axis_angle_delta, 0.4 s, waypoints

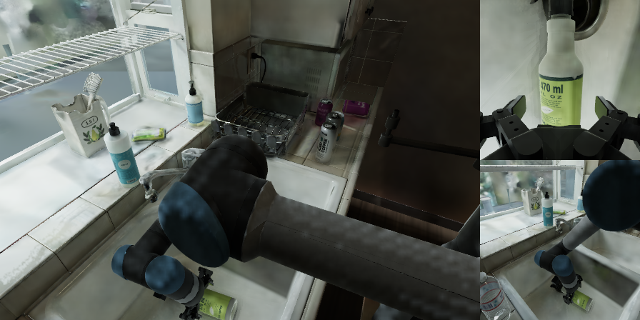R 520 106 -168, -8 -32 -94, 14 -94 31, 85. Camera 240 399 672, 37 -69 -62, -88 -48 0

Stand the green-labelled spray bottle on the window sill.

position: -0.4 -1.7 -5.1; rotation: -0.03 -0.80 0.60 0.9; gripper: 8.5
